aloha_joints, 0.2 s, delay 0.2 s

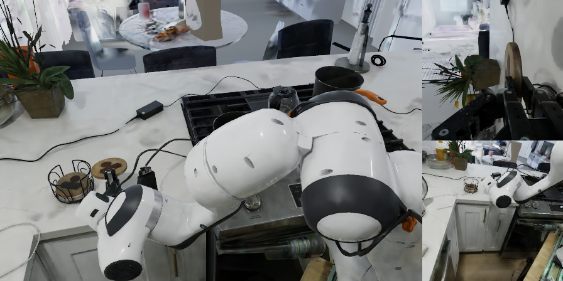R joints 64 15 -42 -124 -99 125 50, 664 98 135, 79 -59 -19, -15 11 -98, 10. Camera 75 481 767, 44 -65 -62, -82 -57 1
[1.126, 0.269, -0.728, -2.168, -1.731, 2.180, 0.871, 0.12]

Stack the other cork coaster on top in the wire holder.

[1.014, 0.437, -0.702, -1.949, -1.669, 2.381, 0.792, 0.00]
